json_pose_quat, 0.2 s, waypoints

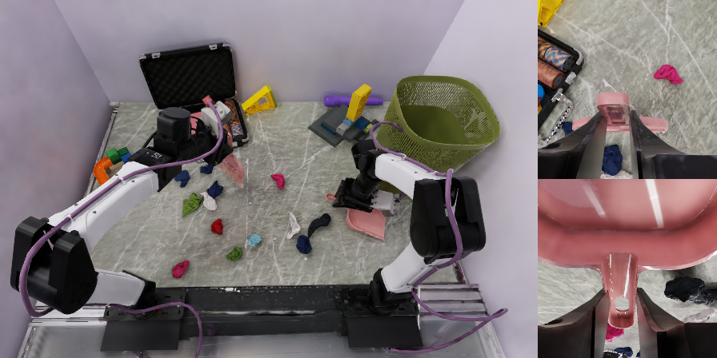R 289 -234 41, 2 7 -100, -95 32 1, 26. L 370 96 216, 64 -64 -43, -71 -70 0, 22. Camera -124 7 858, 52 -3 -86, -2 -100 2
{"right": {"position": [0.289, -0.234, 0.041], "rotation": [0.026, -0.584, 0.811, 0.023], "gripper": 0.026}, "left": {"position": [0.370, 0.096, 0.216], "rotation": [0.206, 0.780, -0.325, 0.494], "gripper": 0.022}}

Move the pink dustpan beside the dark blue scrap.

{"right": {"position": [0.288, -0.234, 0.068], "rotation": [0.028, -0.585, 0.810, 0.021], "gripper": 0.000}, "left": {"gripper": 0.000}}
